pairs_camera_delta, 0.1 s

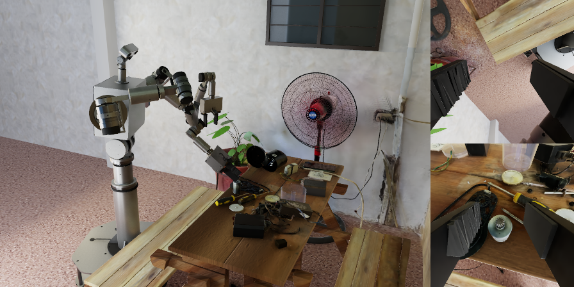R 102 153 1850, 74 67 4, -24 33 -91, 52. L -30 -125 2403, -4 93 36, -77 19 -60, 72. Camera 875, 0 -94 -34

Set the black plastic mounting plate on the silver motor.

R: position x=+0 y=-10 z=-3 rotation rx=+0.2 ry=+0.2 rz=-0.6 | L: position x=+1 y=-2 z=+2 rotation rx=+0.1 ry=+0.0 rz=+0.0
